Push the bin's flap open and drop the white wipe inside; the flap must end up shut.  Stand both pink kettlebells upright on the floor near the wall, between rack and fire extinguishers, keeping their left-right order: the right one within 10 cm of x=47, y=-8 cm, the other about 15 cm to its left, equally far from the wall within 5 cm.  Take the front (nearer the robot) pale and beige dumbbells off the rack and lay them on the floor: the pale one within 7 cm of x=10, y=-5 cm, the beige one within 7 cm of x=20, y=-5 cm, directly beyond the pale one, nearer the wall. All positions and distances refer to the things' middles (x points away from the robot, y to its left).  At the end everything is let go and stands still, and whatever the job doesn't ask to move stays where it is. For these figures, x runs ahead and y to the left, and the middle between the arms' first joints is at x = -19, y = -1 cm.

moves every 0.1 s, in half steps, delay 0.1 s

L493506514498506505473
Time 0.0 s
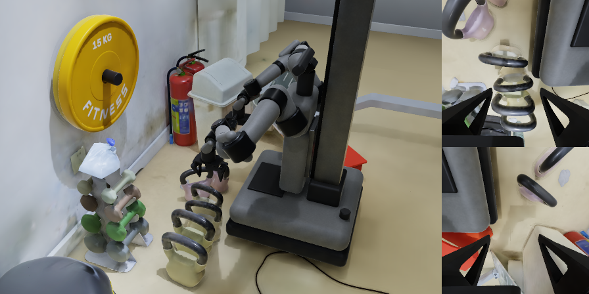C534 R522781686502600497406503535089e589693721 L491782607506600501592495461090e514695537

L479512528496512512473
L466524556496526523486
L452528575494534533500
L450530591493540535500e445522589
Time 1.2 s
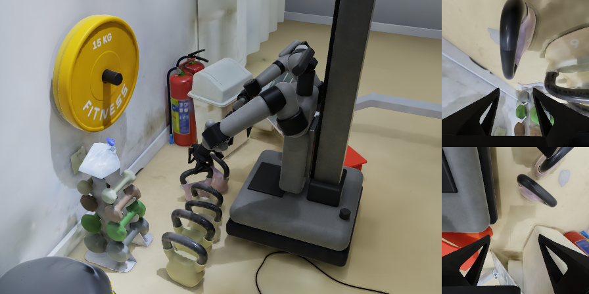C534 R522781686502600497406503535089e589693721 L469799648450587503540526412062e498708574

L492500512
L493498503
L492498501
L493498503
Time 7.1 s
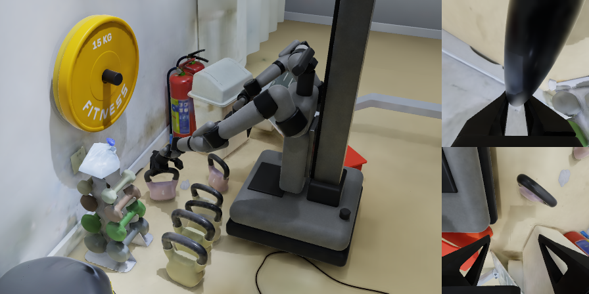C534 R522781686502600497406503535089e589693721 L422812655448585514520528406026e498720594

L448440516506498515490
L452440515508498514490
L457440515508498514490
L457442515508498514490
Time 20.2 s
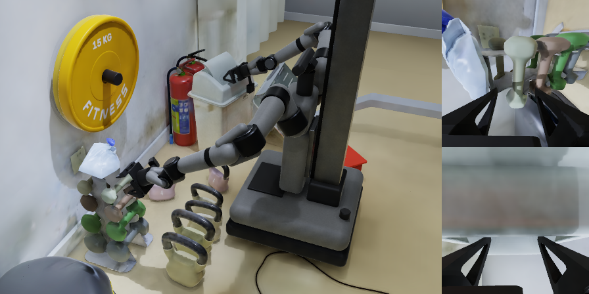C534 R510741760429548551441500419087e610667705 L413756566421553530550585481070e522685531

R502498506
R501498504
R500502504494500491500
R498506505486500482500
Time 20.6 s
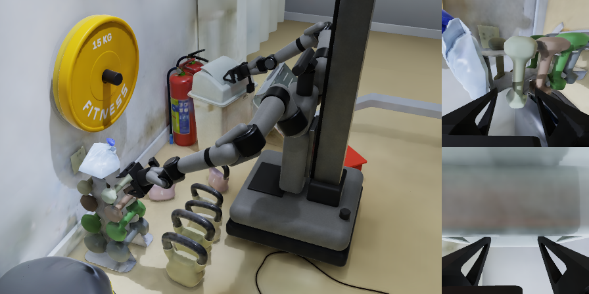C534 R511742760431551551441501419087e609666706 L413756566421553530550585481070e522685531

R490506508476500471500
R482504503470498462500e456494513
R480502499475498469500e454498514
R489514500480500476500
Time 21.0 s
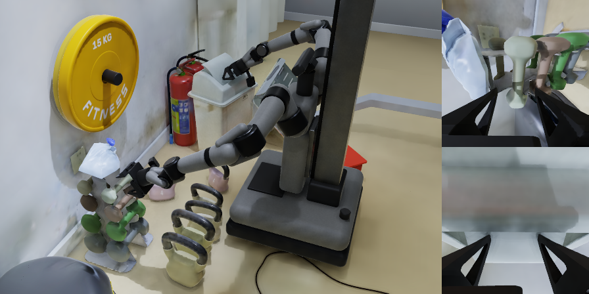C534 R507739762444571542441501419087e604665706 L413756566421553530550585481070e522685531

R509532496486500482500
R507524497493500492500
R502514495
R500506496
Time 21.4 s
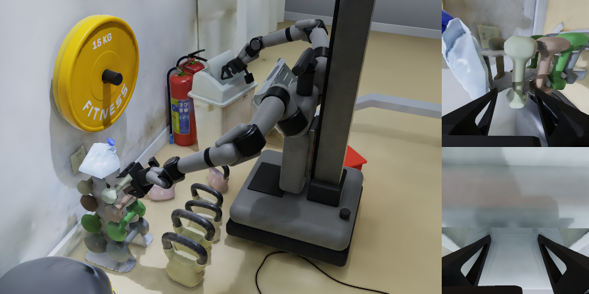C534 R508742762450577538441501420087e599665707 L413756566421553530550585481070e522685531

R500506496
R501506497
R499504498
hold
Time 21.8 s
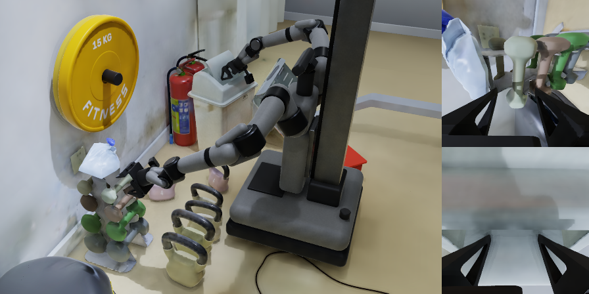C534 R508742762450578538441501420087e599665707 L413756566421553530550585481070e522685531

hold
hold
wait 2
R512482491
R525466481
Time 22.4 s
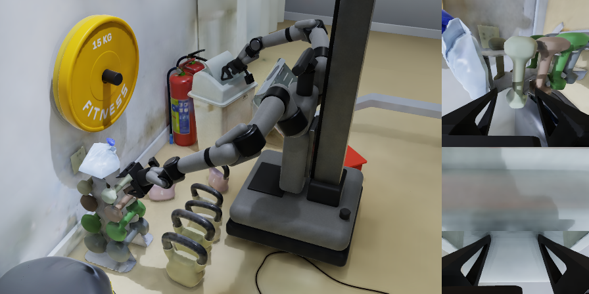C534 R508743762450579537441500419087e600665707 L413756566421553530550585481070e522685531

R535446475
R541434479
R544450463503504503475
R546468447503504503475
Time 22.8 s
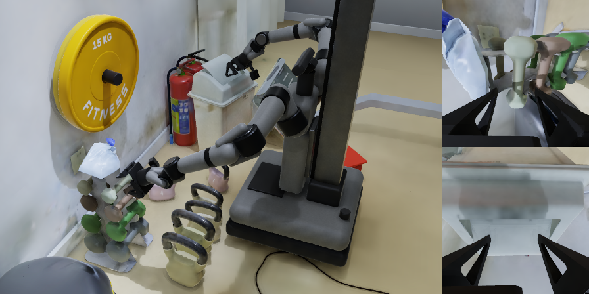C534 R515733754449578536441499419077e612664702 L413756566421553530550585481070e522685531

R548508416499504503487
R548532399498508505500
R542552384496510506500
R534554385497510508500
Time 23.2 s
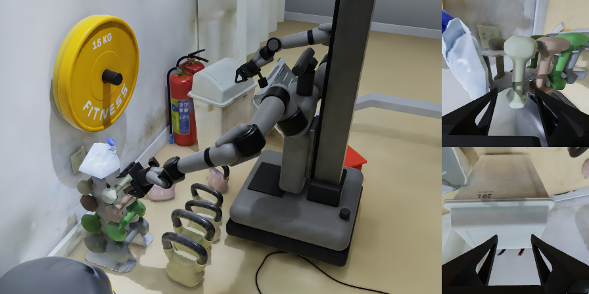C534 R525740733450579536438497421062e625667698 L413756566421553530550585481070e522685531

R509564393496512510500
R491578400495512509500
R469592411494512507500
R454606413493510505500e373500576
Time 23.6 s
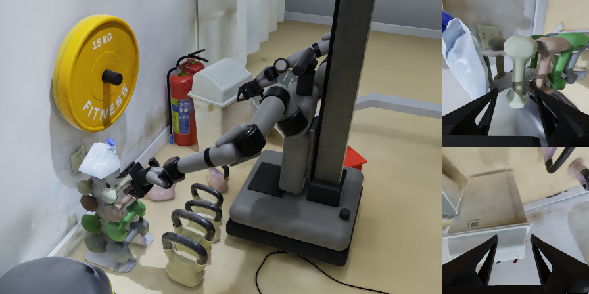C534 R524752715446576537432487427062e626671698 L413756566421553530550585481070e522685531

R447614416493510503500e342532589
R443624411488514507500e319568587
R449636400484512504500
R449624404488508503500
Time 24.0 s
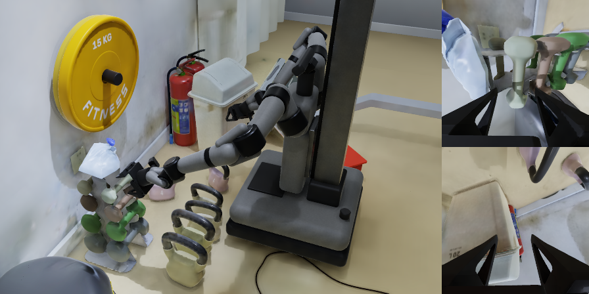C534 R512776697446575538426478437062e593680713 L413756566421553530550585481070e522685531

R441608416491510506500
R441604411490510508500
R459584428491506506500
R472560446493504503500e457582483
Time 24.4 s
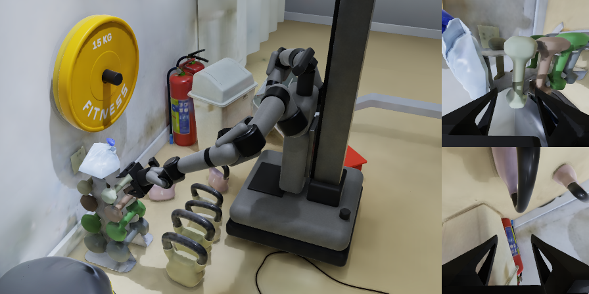C534 R501797682445575537423471443062e568701715 L413756566421553530550585481070e522685531

R485524478e486540493
R492502497
hold
R500496504
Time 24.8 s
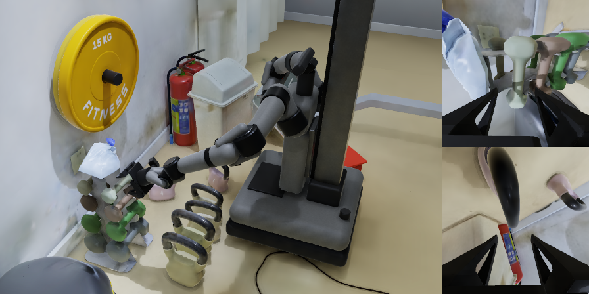C534 R498800679444574537422469445062e564709713 L413756566421553530550585481070e522685531

R500496504
R499496503
hold
hold
hold
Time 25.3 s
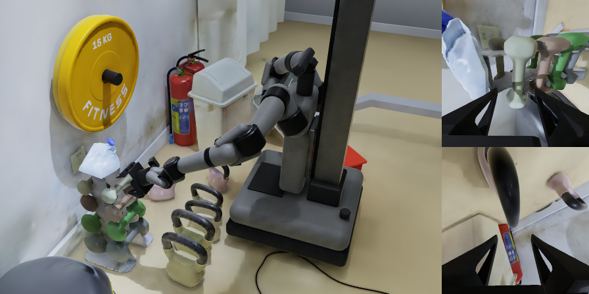C534 R498799680444574537422469445062e564710713 L413756566421553530550585481070e522685531

R492518507497500499500
R482538514497502497500
R478550515497502497500
R481554506497502497500
R482550492
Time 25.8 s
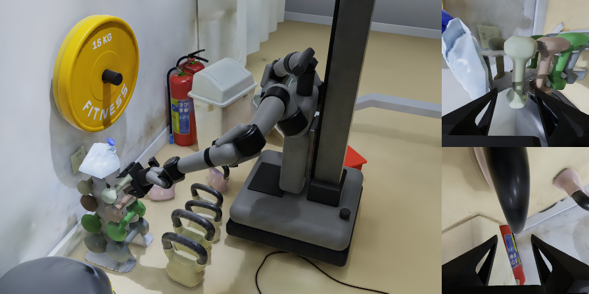C534 R495806684446575539421470447062e564714713 L413756566421553530550585481070e522685531

R481544490
R490526491496498500460
R497510493496498500460
R498502494498498501460
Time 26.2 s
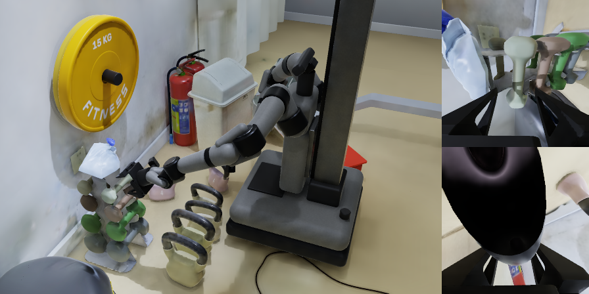C534 R492812683446575537421470446029e562719711 L413756566421553530550585481070e522685531

R498502494497500499473
R499502496497500499476
R500502496497500499476
R501502497499500498476
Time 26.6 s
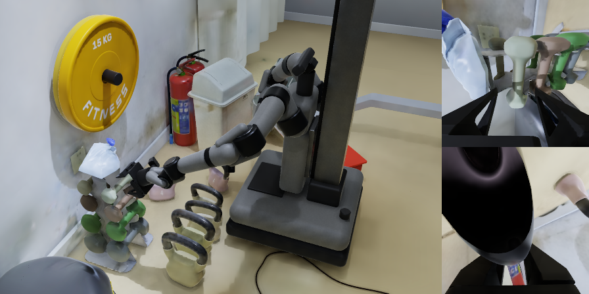C534 R492812683446576537421470446026e562719711 L413756566421553530550585481070e522685531

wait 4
R492492501500500504490
R481480501501500508490
R470464501501500513490
R460452503500500517490
R443440503502494521490
R425426502501486525490
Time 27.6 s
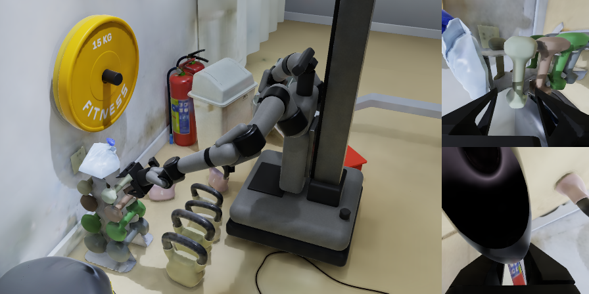C534 R492812683447576536421470447026e562718712 L413756566421553530550585481070e522685531

R413422504504476526490
R404416508506470530490
R397414511506468532490
R392412511506466530490
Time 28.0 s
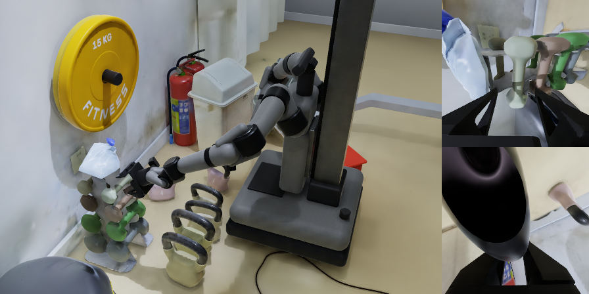C534 R489812683441577526431469434026e564715713 L413756566421553530550585481070e522685531

R392412509507464529490
R390414509507466529490
R387414508507466529490
R384414507507464527490
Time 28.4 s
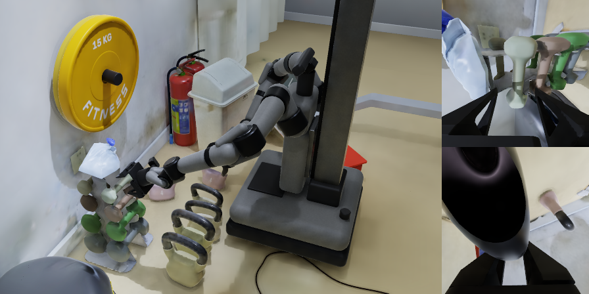C534 R483812683437576514445468422026e563712713 L413756566421553530550585481070e522685531

R381398504506472532490e481468495
R380404501506470530490e475472491
R389408497506472530490
R394410499505478528490
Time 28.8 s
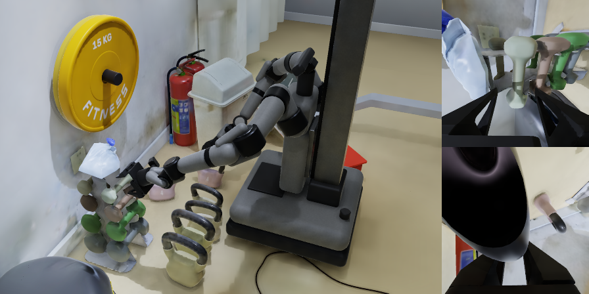C534 R476811685434575504459469414026e561711712 L413756566421553530550585481070e522685531

R389414492501472525490
R377414495502470527490
R375412500505478528490
R378408501504482526490
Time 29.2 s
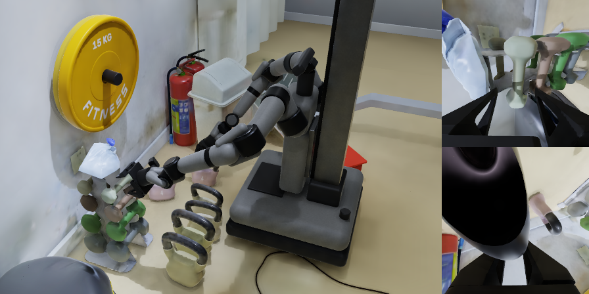C534 R468811684435575493474468409026e556712710 L413756566421553530550585481070e522685531

R382410500501486525490
R380414502501490525490
R381414504500496526490
R384420505501500523490
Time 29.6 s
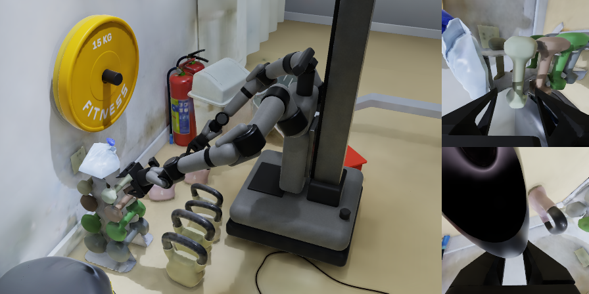C534 R460811686435575490478469408026e551714706 L413756566421553530550585481070e522685531

R370402502500496528490e458492469
R388414506501504525490
R406420501499506520490
R403426511498514518490
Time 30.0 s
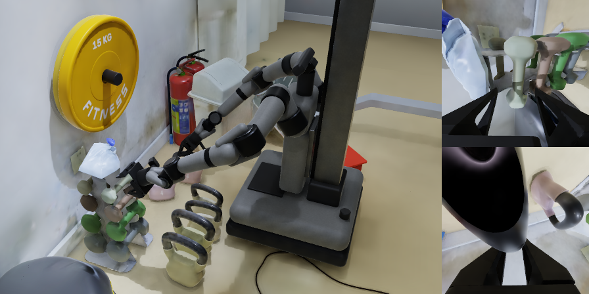C534 R451810688434574492477469408026e547716703 L413756566421553530550585481070e522685531

R400426520499520520490
R403428528501528519490
R409430532501530519490
R419430539503532518490
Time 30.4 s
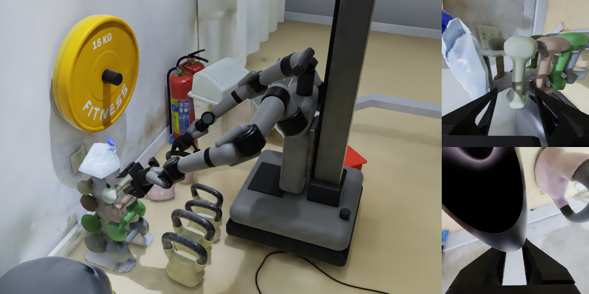C534 R441810692433574503461468413026e542719698 L413756566421553530550585481070e522685531

R426430536503532518490
R437428531502522516490
R430416536504524520490e485484489
R439424535505526517490
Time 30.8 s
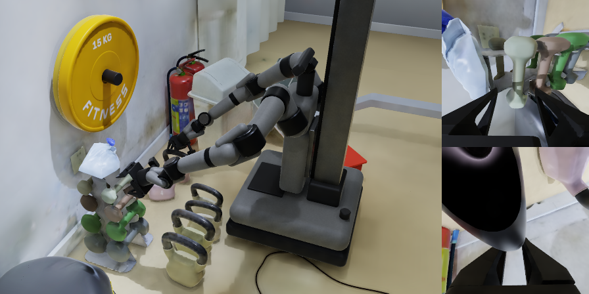C534 R437810695435575513447468421026e540721695 L413756566421553530550585481070e522685531

R446426532505520517490
R448428531505516517490
R448428527505512517490
R448426527505512517490
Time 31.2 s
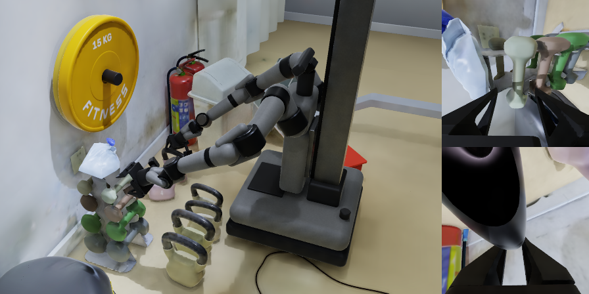C534 R436810697437575520440469426026e539722693 L413756566421553530550585481070e522685531

R451428528505514517490
R450428531505516517490
R451428533505516517490
R452432530506512519490
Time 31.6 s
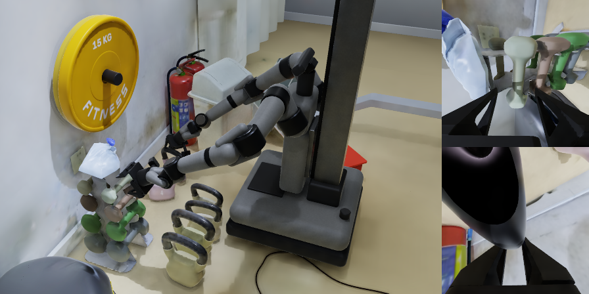C534 R435810698439575524435469431026e538722692 L413756566421553530550585481070e522685531

R455432527507506519490
R456430524507504517490
R457428521507502517490
R458428523507502517490
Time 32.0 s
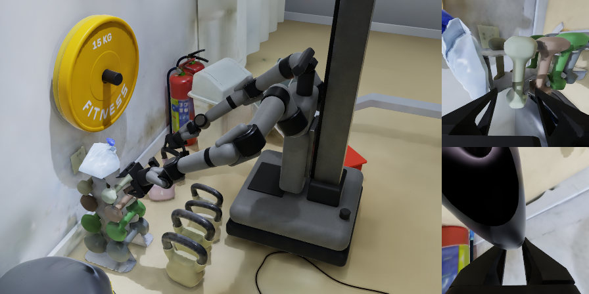C534 R435810699439575525433468433026e538723692 L413756566421553530550585481070e522685531

R500500500500500500490
R500500500
R496494501
R494492502
R494492502
R494490502
R494492502
R496494501
R494494502
R496494500
R496494501
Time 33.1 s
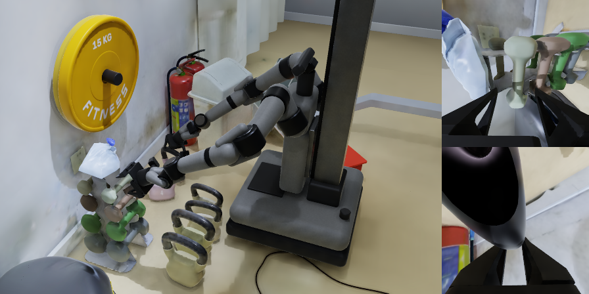C534 R435810699439575525433468433026e538723692 L413756566421553530550585481070e522685531

R496496501
R496496500
R497496503
R497496503501500502538
R499496503501500502538
R499498503502500499532
R505508496501500497512
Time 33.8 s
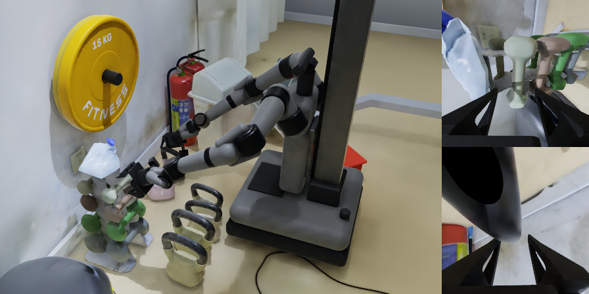C534 R433808700437574526434467433055e538722692 L413756566421553530550585481070e522685531

R507510497
R507510497
R504506500
R513480499
R524456501
R557426508500496496530
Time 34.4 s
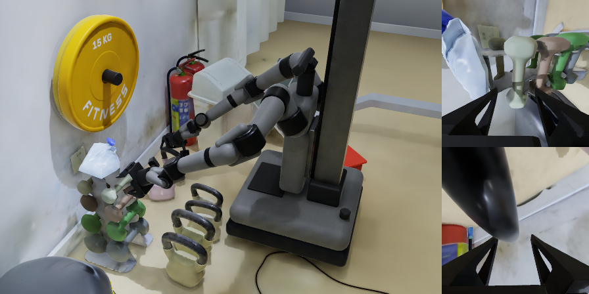C534 R436806696438575523435468431061e542718697 L413756566421553530550585481070e522685531

R585408518504492494530
R617434512507484491517
R634466502507478486500
R645482492509474484500
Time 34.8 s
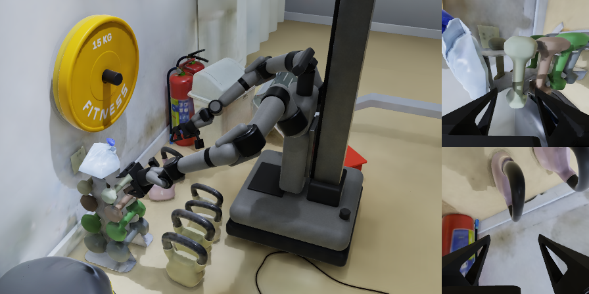C534 R453793695439577519442472424089e553704709 L413756566421553530550585481070e522685531

R646482487507474484500
R637472493507470484500
R631466500509466486500
R633468516509464486500 L490510508500504500500
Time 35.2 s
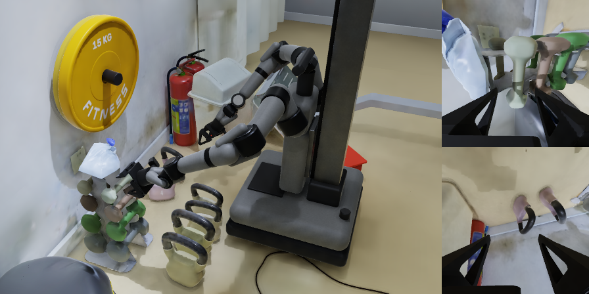C534 R488790691448585509459484410089e572688714 L413756566421553530550585481070e521686532

R639474524508462482500 L481520516500508500500
R634472546509460479500 L478526520500508500500
R627468553511456478500 L481526518499506498500
R617470567512456480500 L480522514
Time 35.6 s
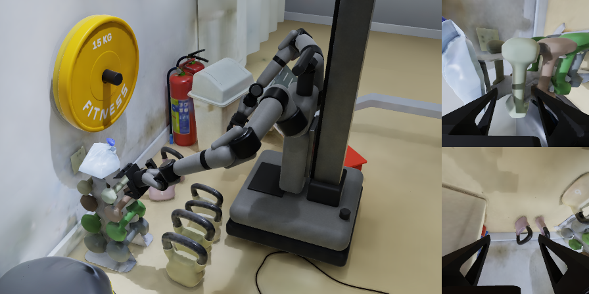C534 R514787696460591500483493402089e587676713 L409759568422553533549585480070e518689533

R612472572509456479500 L477518513
R583478564507466484500e563490490 L477518513
R556482553506478489500e550502495 L480520514
R526494522502490495500 L490514508500502500460
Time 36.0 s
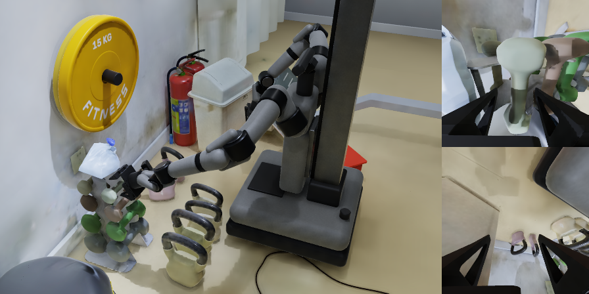C534 R534782709472596497512500401089e601670710 L404762571422553533549585479070e515693535

R514504499 L499506503500502500460
R504504494 L501502497500500500460
R503502497 L499500496500500500466
R503502497 L497496497500500500475
